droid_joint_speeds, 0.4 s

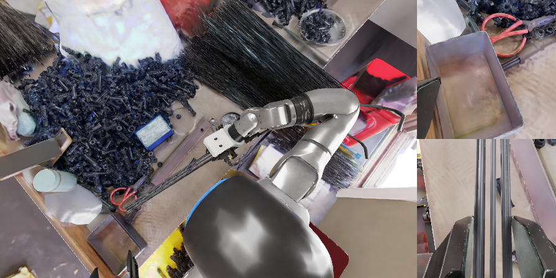R joints -6 -88 -1 -53 64 36 28, 169 -86 129, 18 66 -73, 97 -23 3, 25. L joints 16 40 73 -50 -12 75 -81, 163 274 155, 76 -31 -58, -36 -93 2, 82. Camera 103 0 686, 18 -20 -96, -74 -67 0

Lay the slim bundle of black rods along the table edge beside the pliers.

[-0.42, 0.39, 0.94, -0.02, -0.30, 0.19, -0.41, 1.00, 0.00, 0.00, 0.00, 0.00, 0.00, 0.00, 0.00, 0.00]
